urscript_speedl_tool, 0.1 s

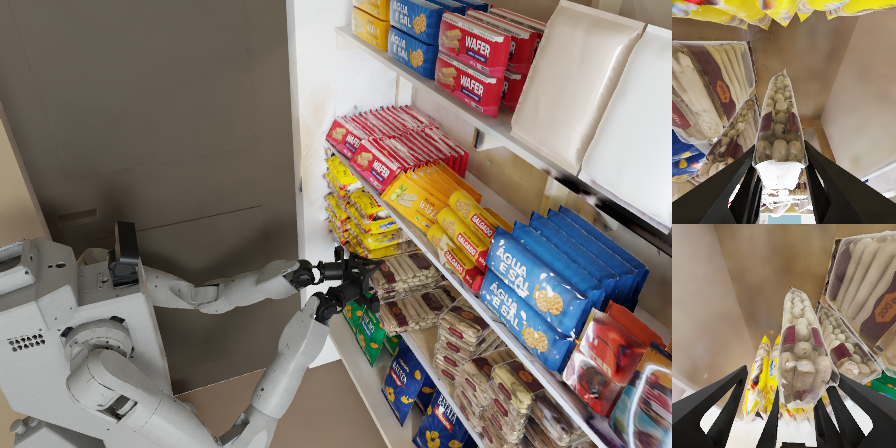R 124 1034 1234, 80 -1 61, 0 100 1, 89. L 107 1051 1289, 99 2 10, 2 -100 0, 50. Camera 1185, 0 56 83, 100 0 0

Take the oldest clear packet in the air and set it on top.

speedl(in_tool([0.014, -0.012, -0.012, 0.02, 0.02, -0.01]), a=5) # right
rq_move(2) # right
speedl(in_tool([-0.005, -0.013, 0.001, 0.00, 0.00, 0.00]), a=5) # left
rq_move(124) # left
